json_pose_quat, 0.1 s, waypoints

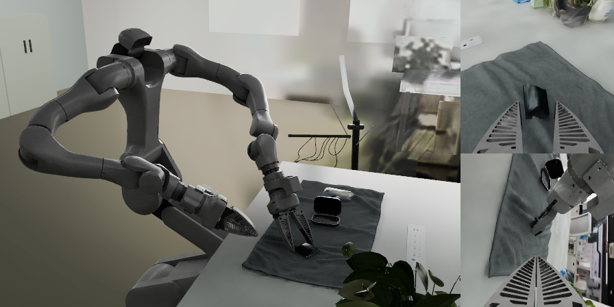R 254 -270 102, 85 22 -48, 46 13 88, 0. L 373 -165 29, 51 -38 -77, -59 -81 1, 67. Base. Camera 631 -1477 811, -33 88 -34, 94 35 0
{"right": {"position": [0.254, -0.270, 0.102], "rotation": [0.314, 0.523, 0.682, 0.404], "gripper": 0.000}, "left": {"position": [0.373, -0.165, 0.029], "rotation": [0.108, 0.894, -0.291, 0.322], "gripper": 0.067}, "base": [0.000, 0.000, 0.000]}

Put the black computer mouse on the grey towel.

{"right": {"rotation": [0.314, 0.522, 0.681, 0.406]}, "left": {"position": [0.373, -0.163, 0.028], "rotation": [0.104, 0.895, -0.289, 0.323], "gripper": 0.069}, "base": [0.000, 0.000, 0.001]}
